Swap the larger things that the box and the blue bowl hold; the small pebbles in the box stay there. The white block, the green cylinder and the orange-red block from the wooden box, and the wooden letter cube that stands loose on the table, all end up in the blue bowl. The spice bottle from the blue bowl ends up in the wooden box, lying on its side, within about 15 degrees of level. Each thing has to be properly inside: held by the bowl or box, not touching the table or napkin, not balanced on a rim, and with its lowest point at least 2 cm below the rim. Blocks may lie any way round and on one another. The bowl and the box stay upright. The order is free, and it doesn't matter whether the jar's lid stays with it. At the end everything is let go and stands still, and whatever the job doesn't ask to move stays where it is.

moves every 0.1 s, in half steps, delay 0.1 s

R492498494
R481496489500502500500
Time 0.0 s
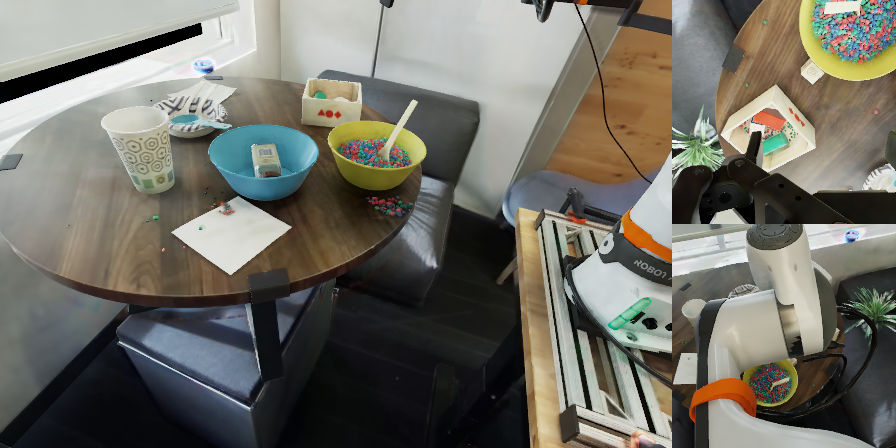C541 R532524411488597523434510425088e644449337

R457490474498504499500
R433484460496508500500
R434482463496508500500
R426484459492512498500
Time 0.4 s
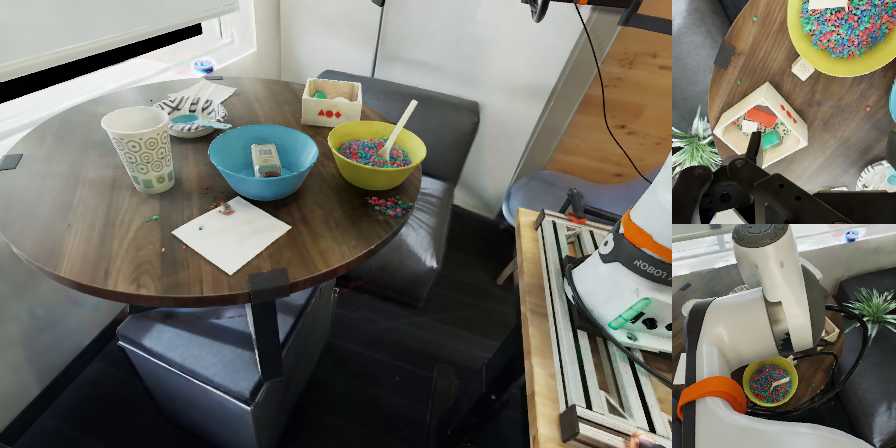C541 R527523407488596524434510426088e642449337

R425484457491516496500
R417482451489518495500
R434484463491516496500
R430490461489520495472
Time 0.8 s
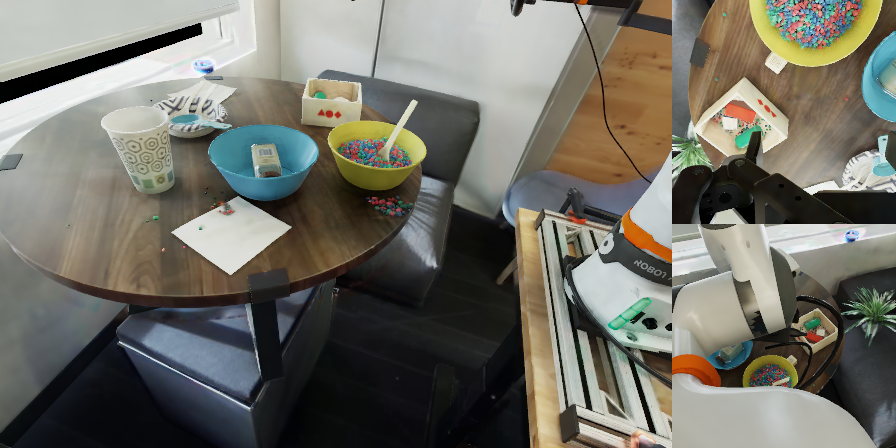C541 R517521401489597522430508429088e635448340

R426494459486526496472
R419496451483530494475
R415514450481534493484
R415530450481536493493
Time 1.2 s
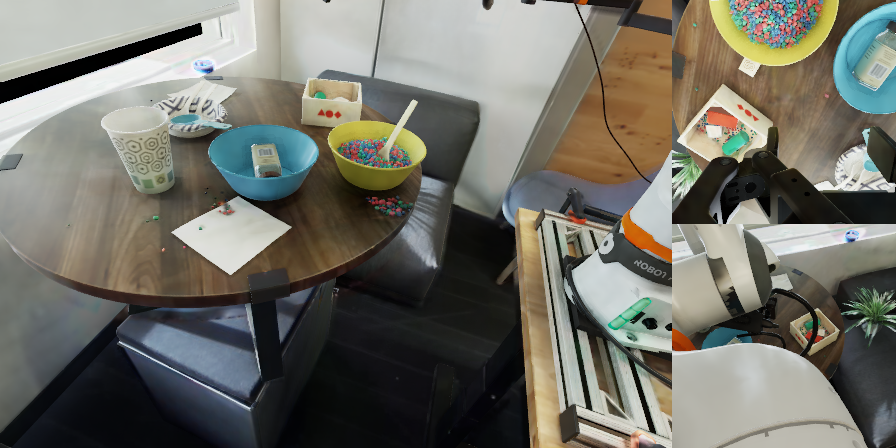C541 R507521395492598519422505437063e627448343

R423540458481536493500
R434556463481534493500
R444566468483532494500
R450572470483530494500
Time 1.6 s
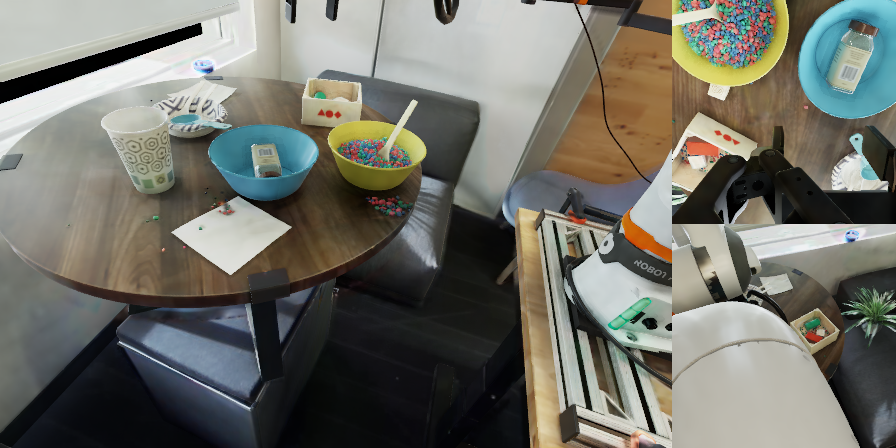C541 R497529389496599512413503450060e616450348

R462552478488522497500
R459554479489520499500
R457560478491520500500
R454572475490522502500
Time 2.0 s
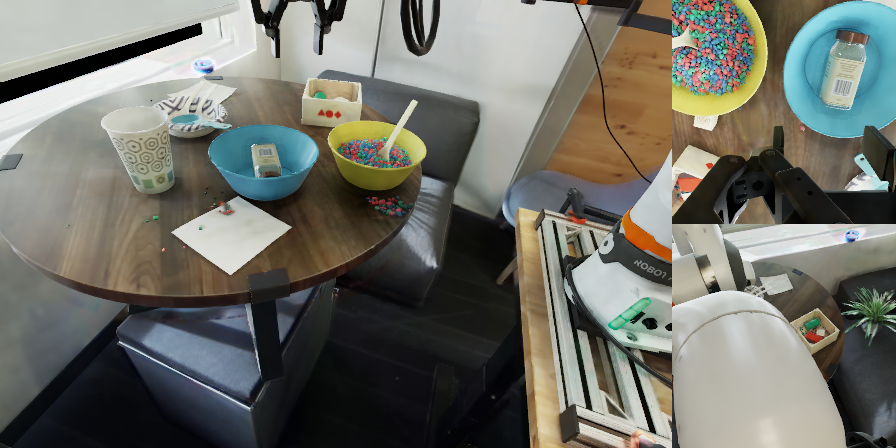C541 R493540386500600507409503460060e608452352

R461556480491518500500
R461562480491516500500
R459566479493516501500
R457568478492516503500
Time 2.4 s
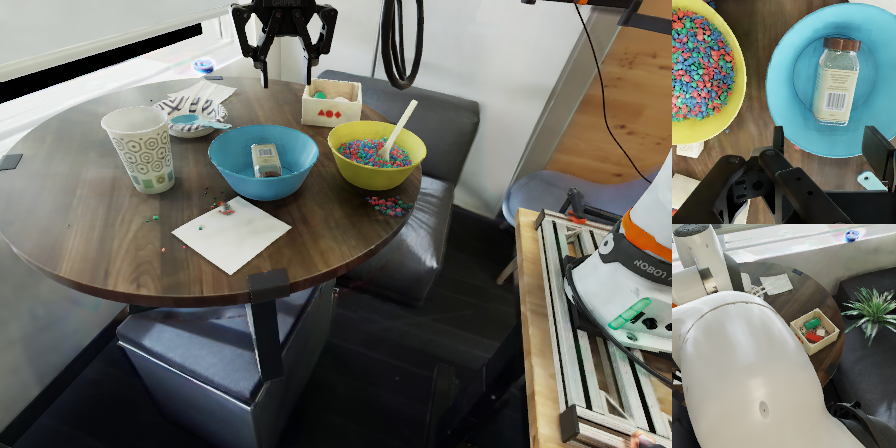C541 R489550383501600504406503467060e602454354

R461558480494514504500
R468552483495510502500
R475544488495508502500
R478538490497508503500
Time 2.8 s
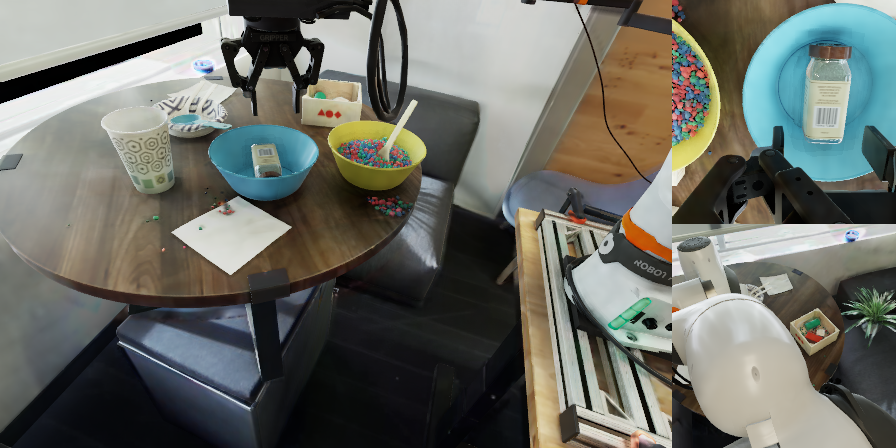C541 R486560381502600502404502471060e597457356

R480532491497506503500
R483528490497506501500
R485522491497506501500
R486514491
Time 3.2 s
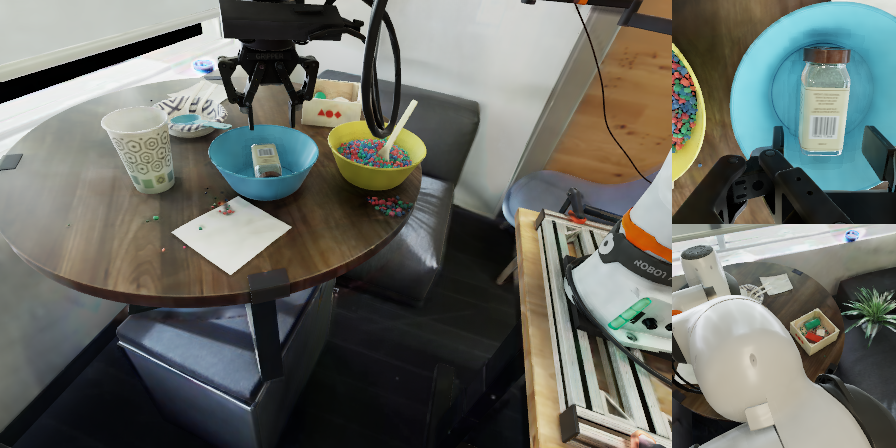C541 R484565381502600500404502472060e594459357

R487512494
R489512495
R489514495
R491516496
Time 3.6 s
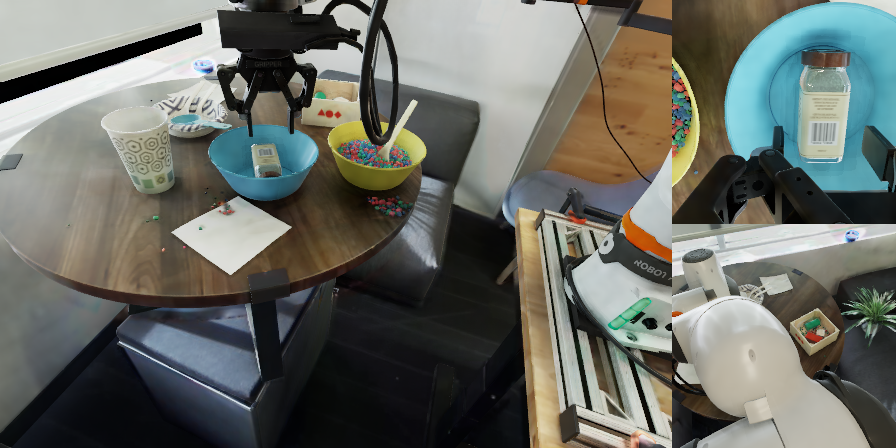C541 R484568380502600500404502473060e593459358

R491512496
R493508497
R495502497
R495500497
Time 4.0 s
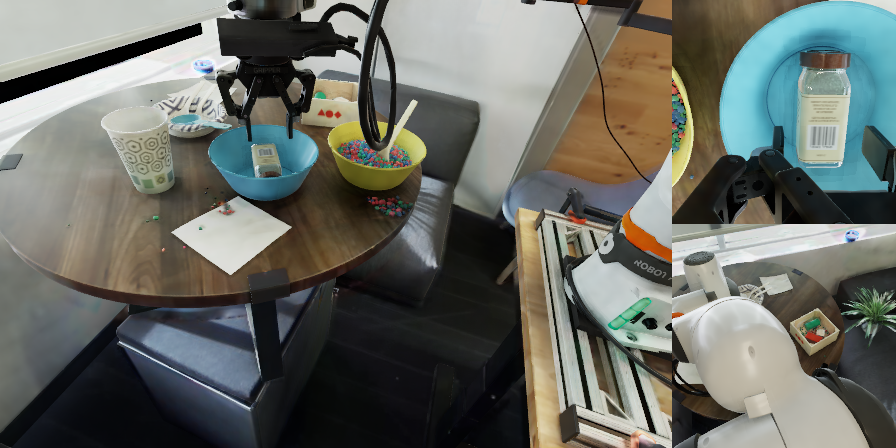C541 R484570380502600500404502473060e592460358

R495498497
R495498497
R495498497
R497500497
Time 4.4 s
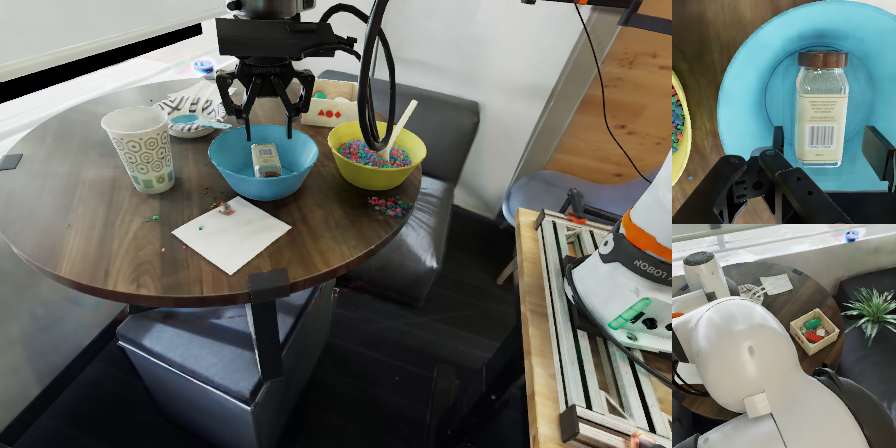C541 R483570380501600500404501474060e592460358

hold
hold
hold
hold
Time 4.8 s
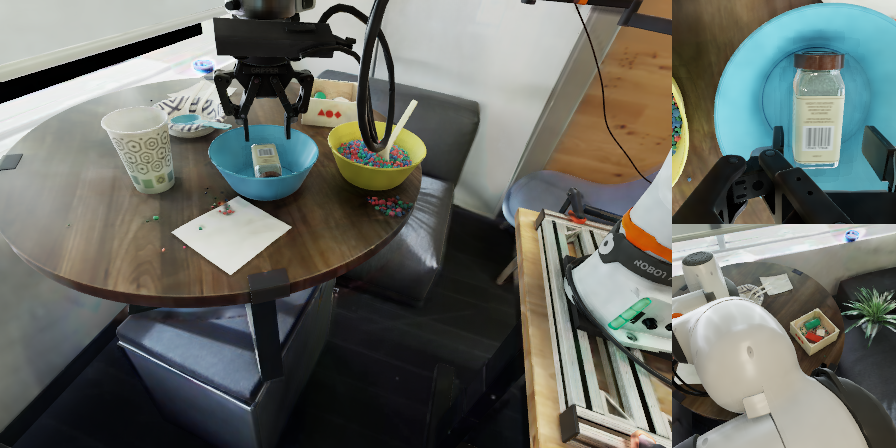C541 R483569379501600500403501474060e592460358

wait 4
R499506497
R497514497
R496534494503500499500
R495552491
R496566494
R498572499
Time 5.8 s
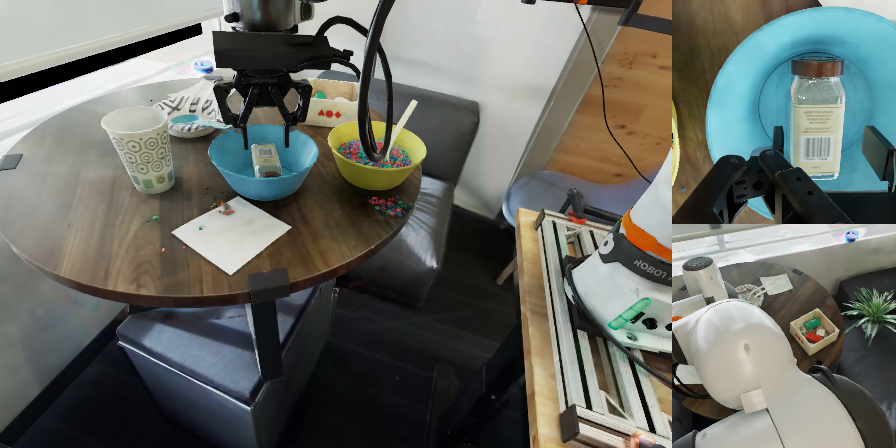C541 R482574378501600499403501475060e590461358

R499560506
R500544509
R500522509
R500508509
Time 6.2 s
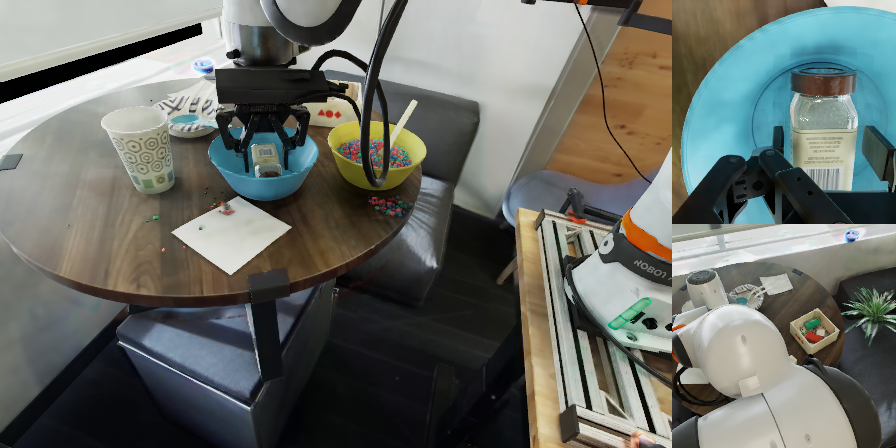C541 R482583377501600499403501475060e587464359

R501500507
R501500507
R501500507
R503502508
R503502508504498500460
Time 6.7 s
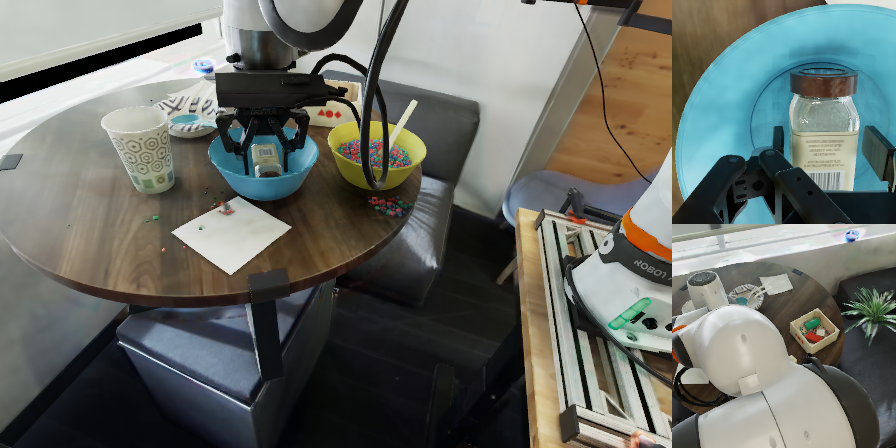C541 R482584377501600499403501475060e586464360

R503500508504498500460
R503500508504498500460
R503500508504498500460
R502500505504500500460
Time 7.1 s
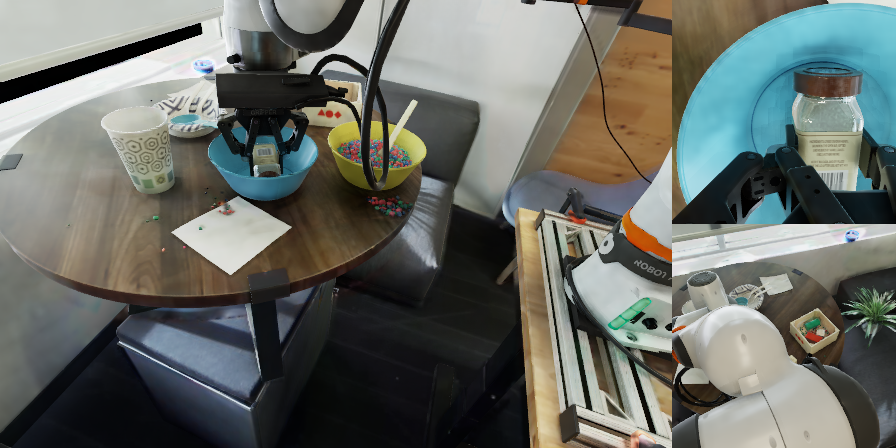C541 R482584378501600499403501475043e586464360

R503500503503500499460
R503500503503500499460
hold
hold
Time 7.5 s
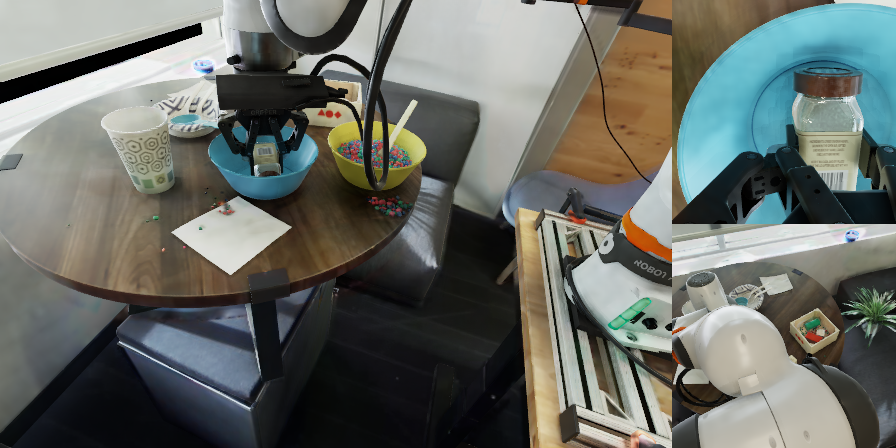C541 R482584378501600501403501475043e586464360

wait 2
R503490499
R503478499
R503454499
R503428499
R503402499
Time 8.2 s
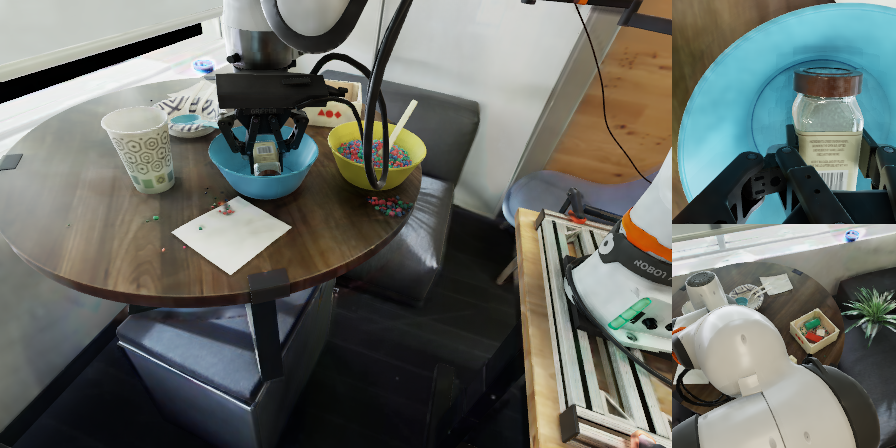C541 R482583379501600502403501475043e587463359

R506384496
R505396494
R504414491
R501446487495500497490
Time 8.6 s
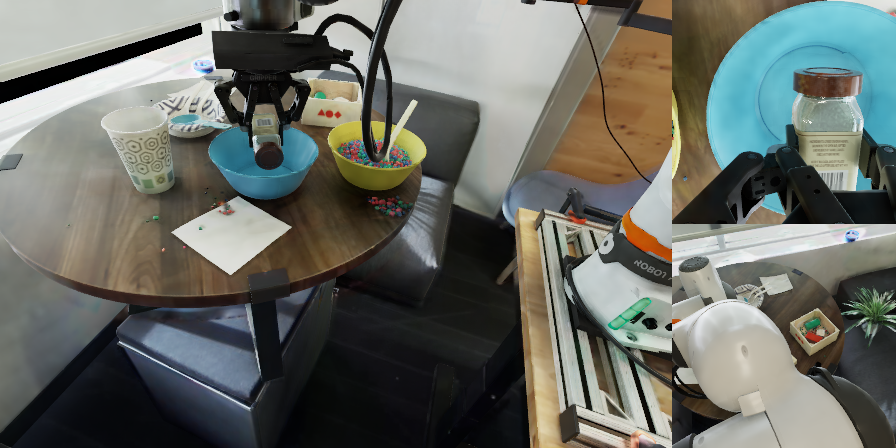C541 R482570380500600504403501475043e592460357

R500468487493500497490
R500482487493500497490
R500484487493500497490
R498484486493500497490
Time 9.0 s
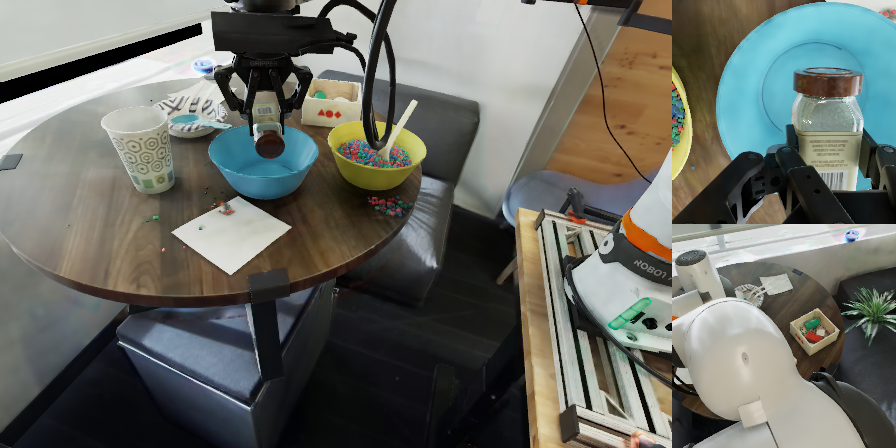C541 R482567380500600505403501475043e593459357

R498484486493500497490
R497486488493498497490
R496490494
R496494498
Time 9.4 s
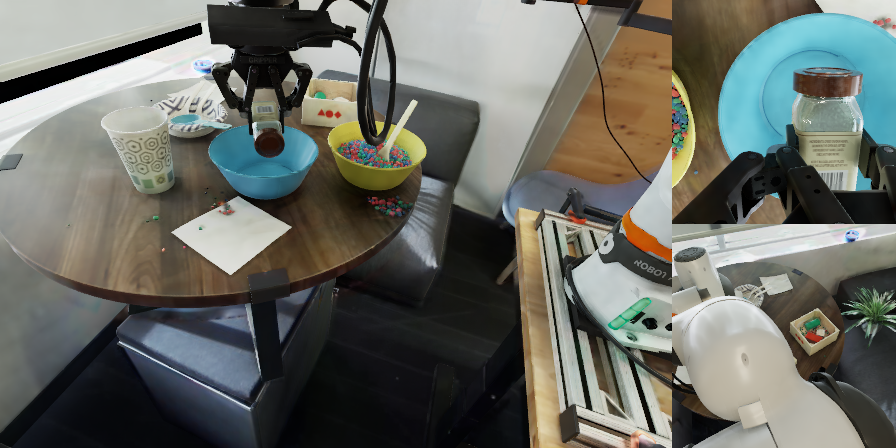C541 R482565378501600502403502476042e593459356

hold
R498504504
R498506504
R499506502
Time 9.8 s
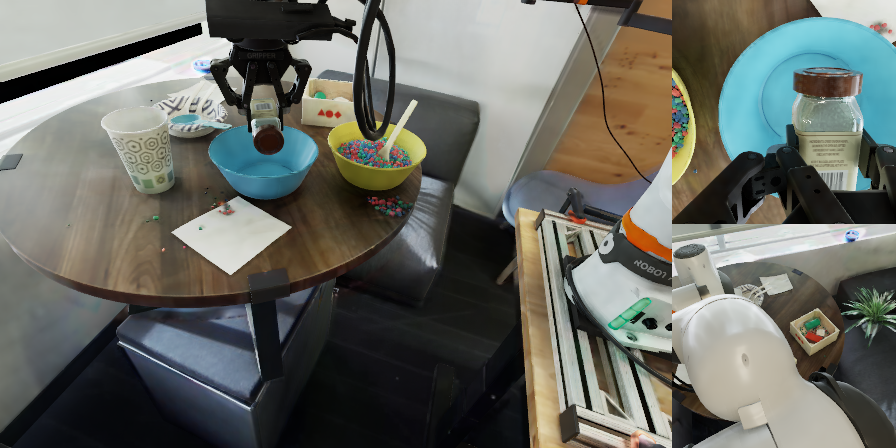C541 R482564378502600501403502475042e593459356

R499504502
hold
hold
hold
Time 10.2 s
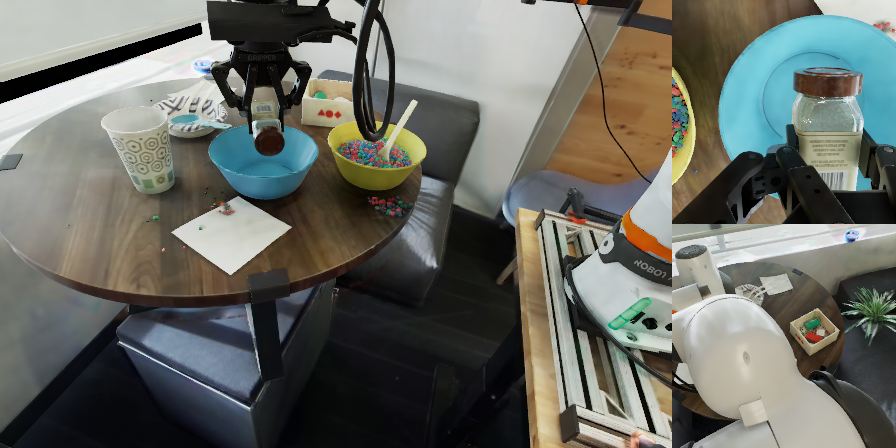C541 R482565379502600501403502474042e593459357

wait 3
R502496510
R504492520
R512486545
R519480568
R521482560
R526484567
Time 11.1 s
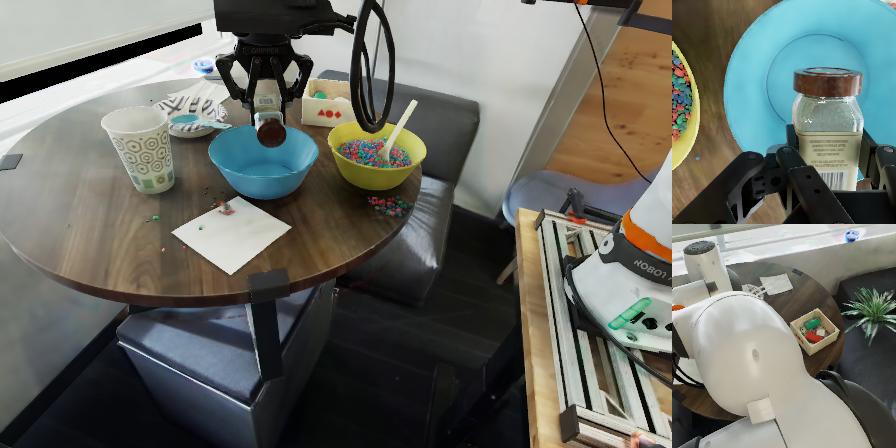C541 R483564385501600501403501475042e593459358

R529484571
R532484579498500499490
R535488587
R537490592
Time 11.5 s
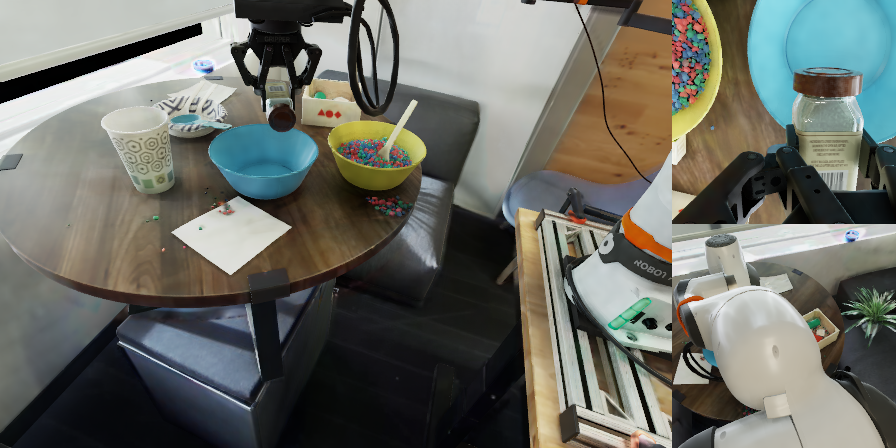C541 R486563396501600500403501475042e594459361

R535494591
R531512585498500499490
R527528581
R523542574
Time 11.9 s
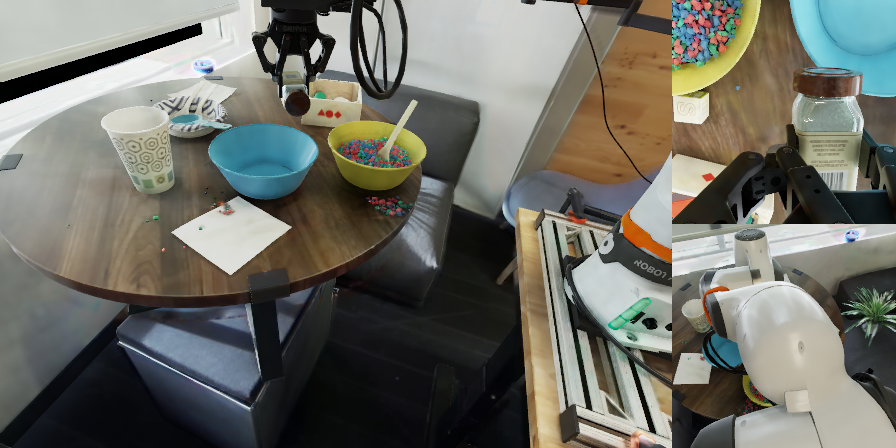C541 R491562410501600499403500475042e595460364

R513564557
R502576538499498502490
R494576522
R492562512
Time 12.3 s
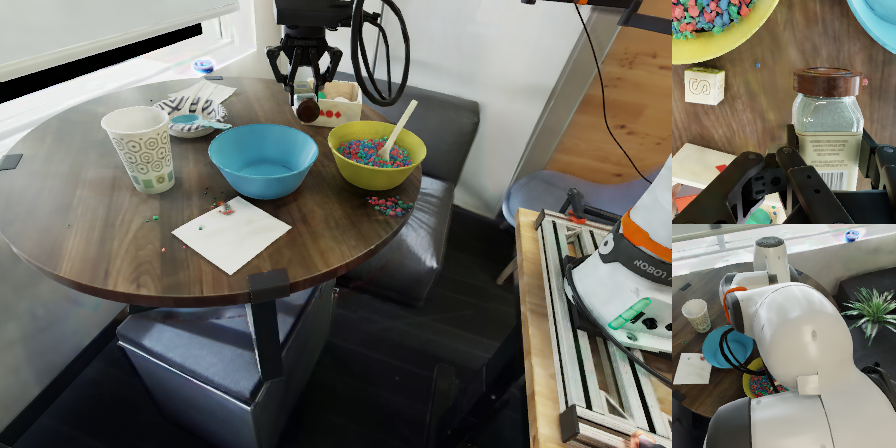C541 R494571418502600497403502475042e593462368

R494552508
R496540505
R498534504
R500530504
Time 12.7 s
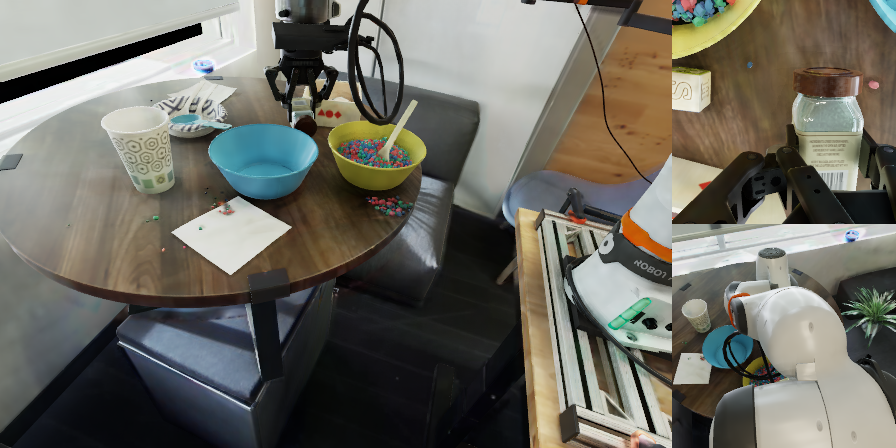C541 R493578419502600497403501474042e590465370

R501524503
R502524501
R503522499
R503524499
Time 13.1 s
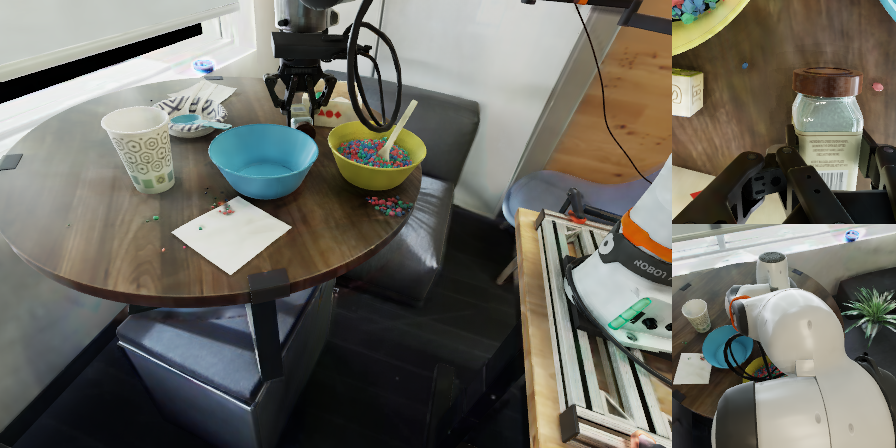C541 R493582419502600496403501474042e589466371

R503520499
R503516499
R503512499
R503508499
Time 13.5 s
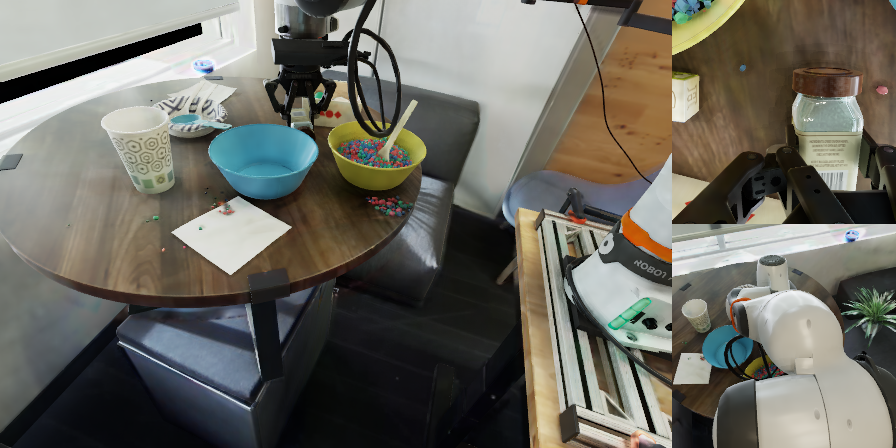C541 R493584419502600496403501474042e588467372

R503508499
R503508499
R503508499
R504506500504500502518
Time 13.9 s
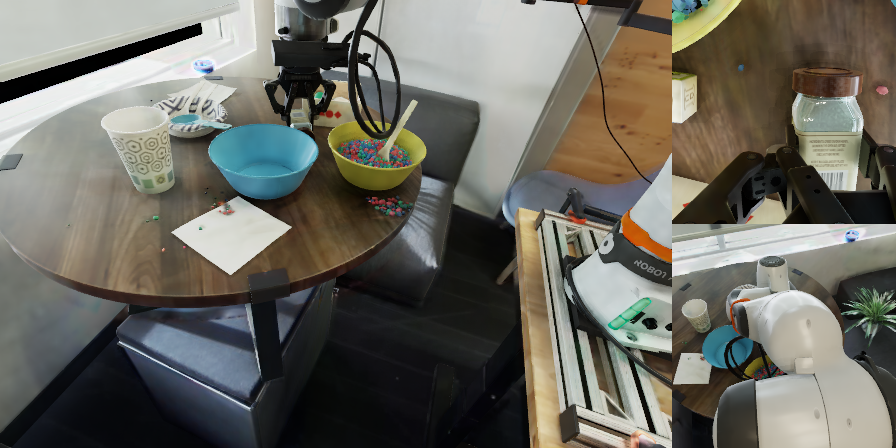C541 R493585419501600497403500474042e588467372

R506502501504500502518
R506498501502500501518
R507498499502502501511
R507496499
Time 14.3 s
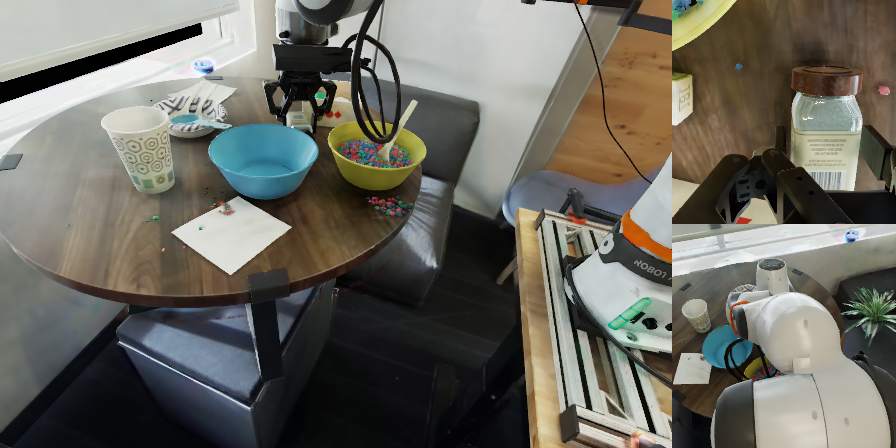C541 R493586419500600498403500474059e588467371

R505496498
R503498499
hold
hold
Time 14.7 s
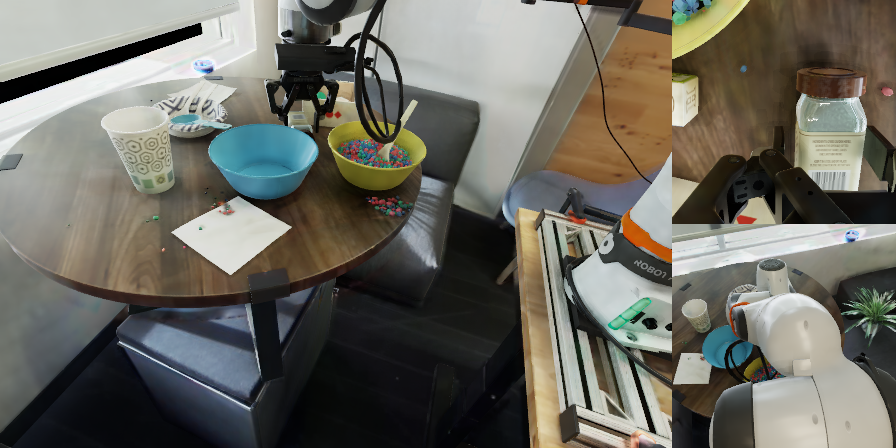C541 R494585419500600498403500474059e589466371

hold
hold
hold
hold
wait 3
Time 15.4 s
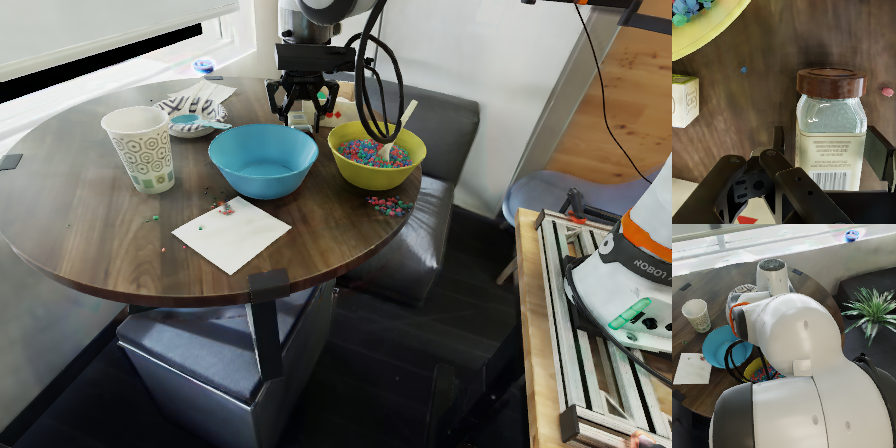C541 R494585419500600498403500475059e589466371

hold
R498490499
R497478501
R500450504
R503420508499498497500
R518394533500492496500
R533378557499486493500
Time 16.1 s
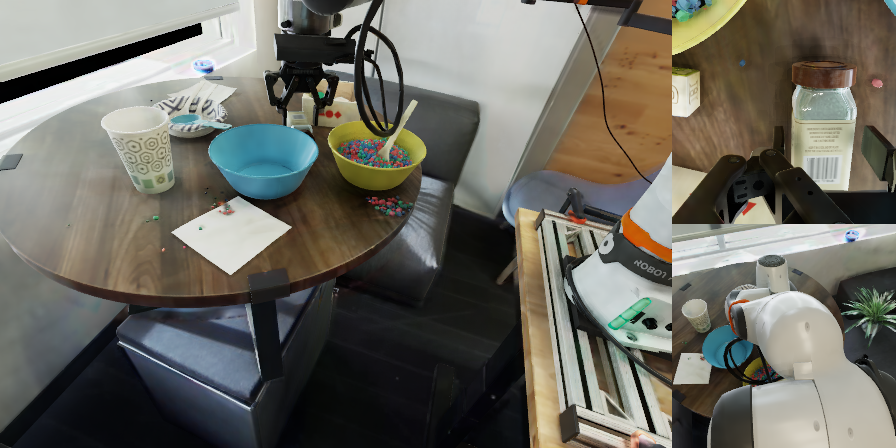C541 R493580420499600499403499475059e591464370

R548384586499472488500
R558398604500462487500
R559434606500456485484
R554466602500456485484
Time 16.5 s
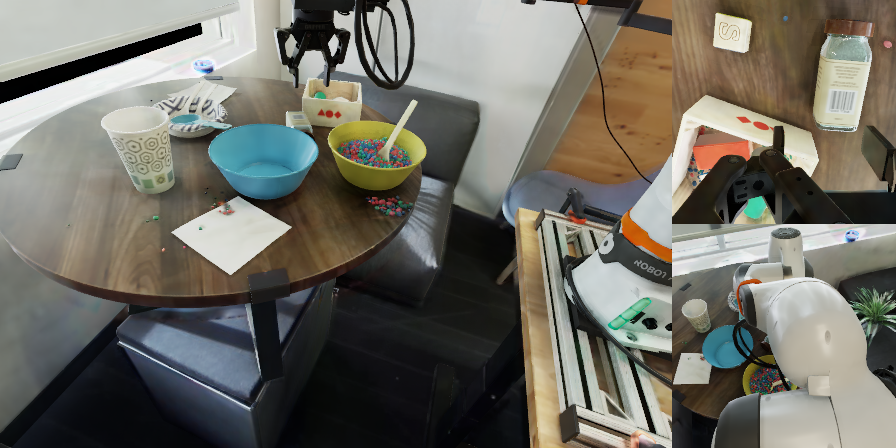C541 R499563431502600501406502465058e595462370

R545488585499460484487
R538504584498466486500
R536514585497470488500
R533518586499474488500
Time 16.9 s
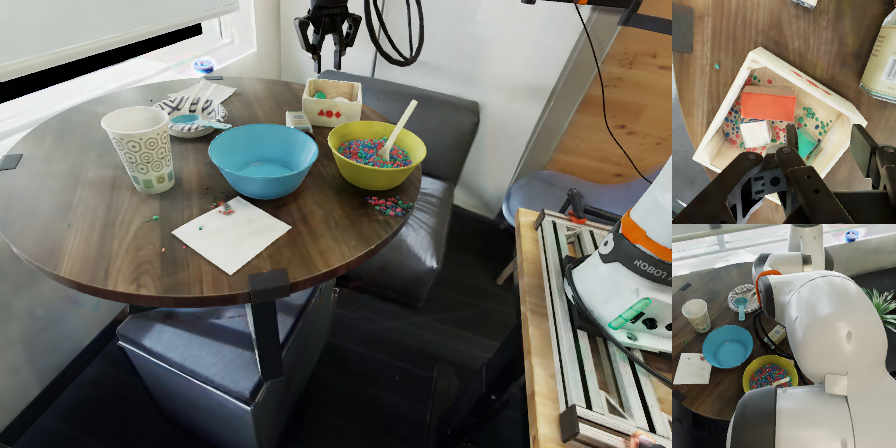C541 R506560444506600503413506451043e596463373

R528516573498478490500
R521520558497482492500
R517524545497486492500
R514526537497488492500
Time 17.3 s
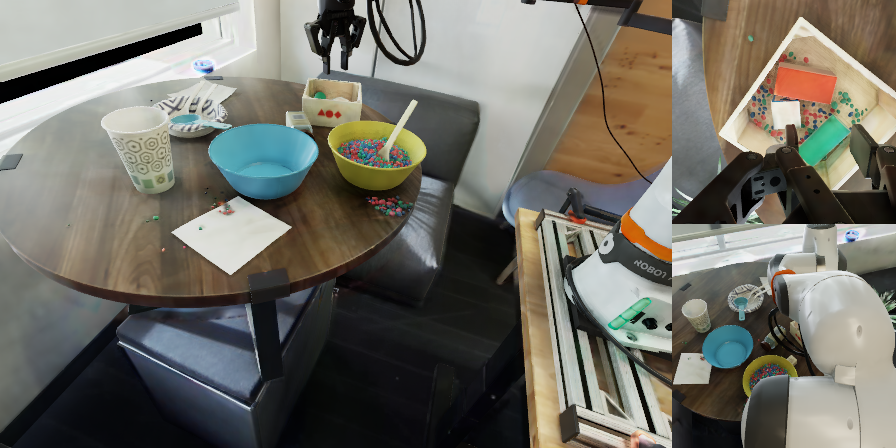C541 R510563453508600504417509444043e595465377

R512526532498490495500
R510522531498490495500
R506516529499490497500
R503516528499492497500
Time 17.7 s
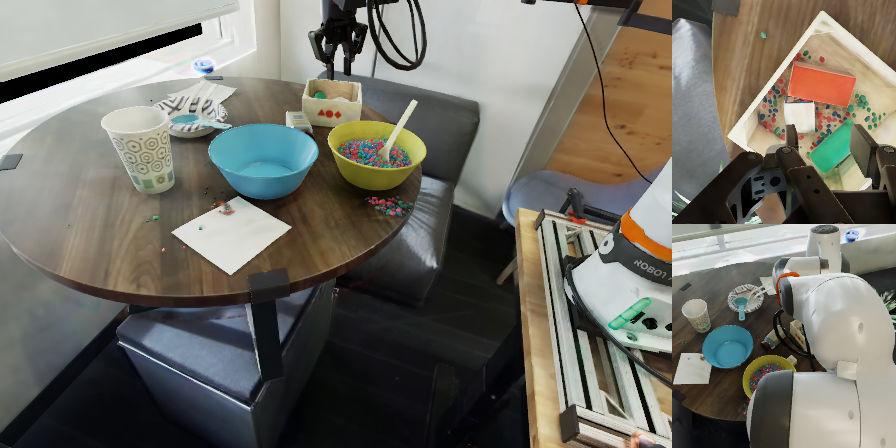C541 R512567456510599503419510443043e594467379

R500516524501492498500
R499520522501492498500
R498520519500492500500
R499516517500492500500
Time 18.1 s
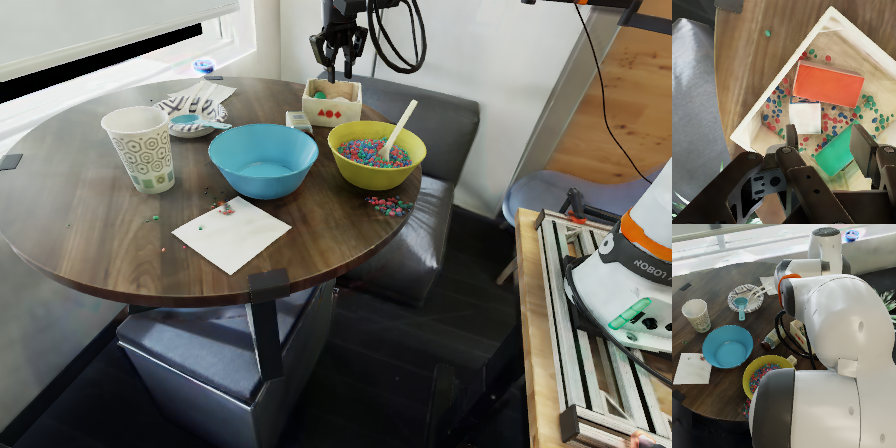C541 R513569457510599503419510442043e593467379

R501510518500492500500
R501506516500492500500
R501504516501492498500
R502504514501494498500
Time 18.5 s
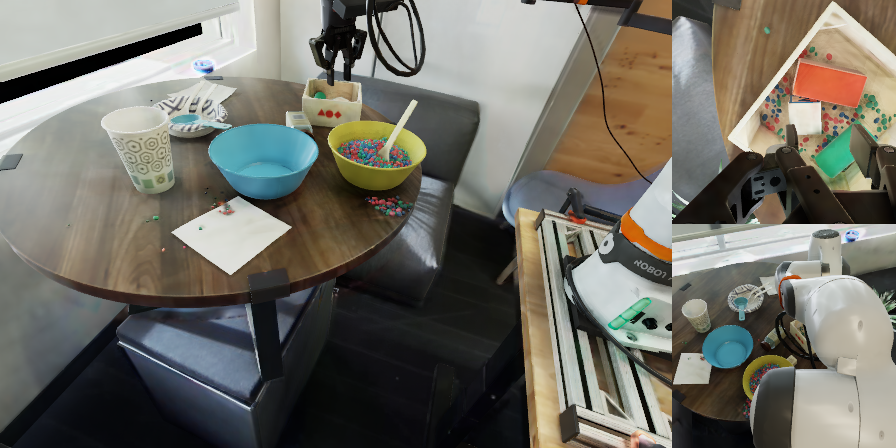C541 R513570457510599503419510442043e593468380

R502504514501494498500
R500502513
R498502510
R495500506
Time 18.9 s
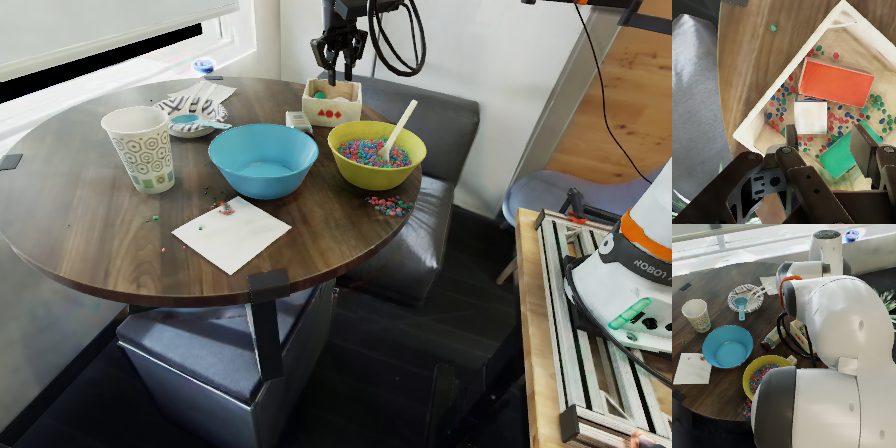C541 R513571458511599504420511441043e593468380

R495500502
R496500500
hold
hold
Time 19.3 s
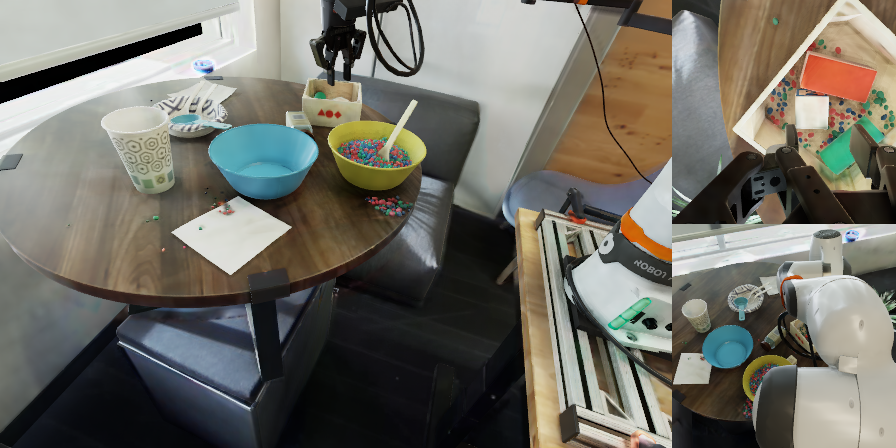C541 R513571459510599504421511440043e592469381

hold
R503498497
R503498497
R503498497
R502498496
R502498496
R503506497
R505516498
R508536502500502500500
R512550503501502503500
R510550502
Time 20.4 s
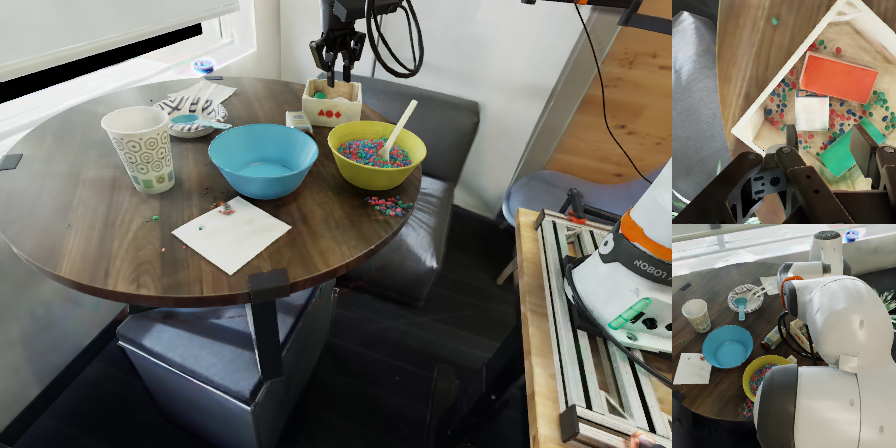C541 R513573459511599503421511440043e592470382

R507544503503502503500
R505536503505502504500
R504524502505502504500
R503516499
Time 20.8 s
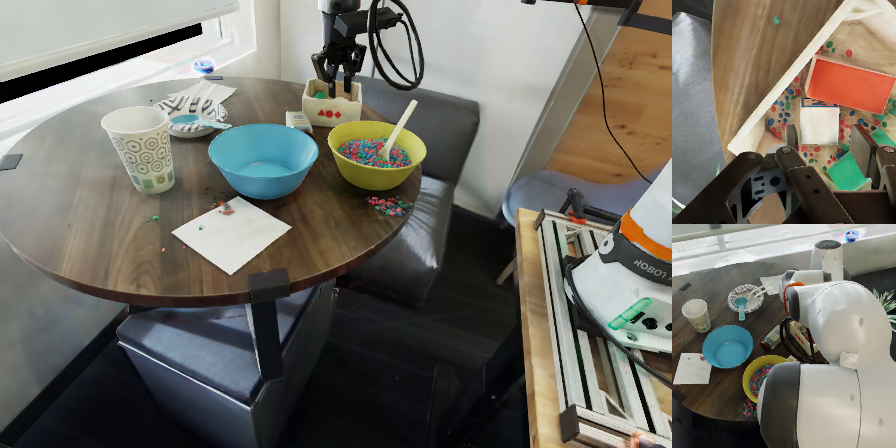C541 R514579460511599503421510440043e591471383

R503510499
R502508501
R502506501
R502508501
